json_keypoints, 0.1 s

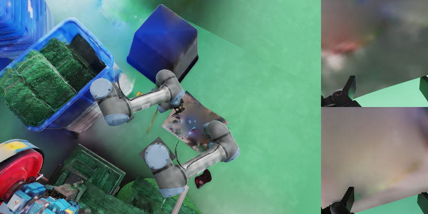R -426 -4 53, -15 3 -99, 97 -19 -15, 88. L -453 488 54, 16 -3 -99, -96 20 -17, 88. Camera -30 224 1959, -14 -16 -98, -76 64 0
{"right": {"points": [-408.1, -6.9, 171.5, -478.5, 6.7, 61.2, -374.4, -14.0, 44.6]}, "left": {"points": [-472.8, 492.4, 172.2, -505.0, 499.2, 44.9, -401.1, 477.6, 63.0]}}

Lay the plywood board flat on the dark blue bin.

{"right": {"points": [-413.3, -4.3, 178.9, -484.9, 10.9, 69.7, -381.1, -9.9, 51.6]}, "left": {"points": [-473.6, 488.1, 176.3, -505.2, 493.7, 48.8, -401.4, 472.5, 67.5]}}
